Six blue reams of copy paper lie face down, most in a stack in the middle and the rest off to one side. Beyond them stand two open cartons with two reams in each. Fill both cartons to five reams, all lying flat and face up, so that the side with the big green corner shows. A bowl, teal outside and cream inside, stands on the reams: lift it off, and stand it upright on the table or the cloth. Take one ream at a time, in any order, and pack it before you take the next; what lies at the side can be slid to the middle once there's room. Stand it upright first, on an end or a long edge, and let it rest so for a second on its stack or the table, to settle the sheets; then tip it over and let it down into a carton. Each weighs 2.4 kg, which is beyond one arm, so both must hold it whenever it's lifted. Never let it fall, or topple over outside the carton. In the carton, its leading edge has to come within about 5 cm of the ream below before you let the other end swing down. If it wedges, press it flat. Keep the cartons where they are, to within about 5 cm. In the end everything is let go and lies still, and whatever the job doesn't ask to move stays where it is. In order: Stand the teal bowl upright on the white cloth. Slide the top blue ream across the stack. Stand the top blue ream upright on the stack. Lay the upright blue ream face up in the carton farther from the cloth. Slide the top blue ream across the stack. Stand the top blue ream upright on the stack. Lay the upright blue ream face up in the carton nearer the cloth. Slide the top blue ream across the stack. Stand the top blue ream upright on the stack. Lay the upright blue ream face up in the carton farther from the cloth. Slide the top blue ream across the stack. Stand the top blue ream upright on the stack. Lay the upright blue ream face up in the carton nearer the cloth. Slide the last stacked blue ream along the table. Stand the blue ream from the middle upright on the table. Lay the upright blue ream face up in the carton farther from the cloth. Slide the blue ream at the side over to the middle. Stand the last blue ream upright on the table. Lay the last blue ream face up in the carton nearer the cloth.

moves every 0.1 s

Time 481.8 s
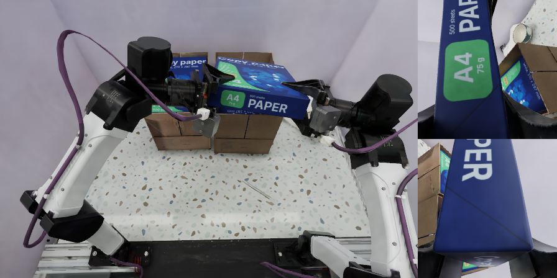C557 R540598348405500532515411544048 L512593348595527515479591465051

R508477513516510497490 L510491491508505498490
R508478513516510496490 L510491492508505498490
R508477513517510496490 L510490492509505498490
R508476513517511496490 L510489492509505497490
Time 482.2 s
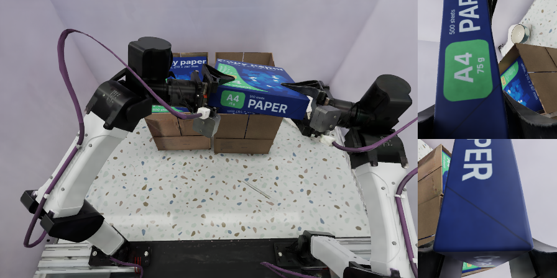C557 R540599348405500531515412545048 L512594348595528514479591464051

R508475513518511496490 L510489492510505497490
R508475513518511496490 L510489492510505497490
R508475513518511496490 L510489492510505497490
R508476513518511496490 L510489492510505497490
R508476513517510496490 L510489492509505497490
R508476512517510496490 L510489492510505497490
R508476512517510496490 L510489492510505497490
R508476513517510496490 L510489493510505497490
R508476513517510496490 L510489493509505497490
R508476513517510496490 L510489492509505497490
R508476513517510496490 L510489493509505497490
R500500500500500500490 L500500500500500500490
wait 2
R501498501
